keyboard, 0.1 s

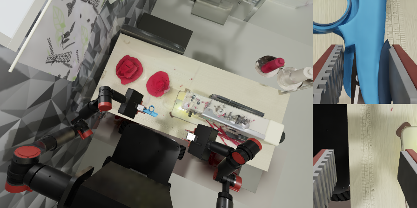R 153 823 -50, -46 87 20, 39 0 92, 36. L -74 933 89, 52 83 -21, -38 0 -92, 24. Camera 1044, 0 99 13, 100 0 0

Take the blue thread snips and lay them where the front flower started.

L> a27 f12 w8 x24
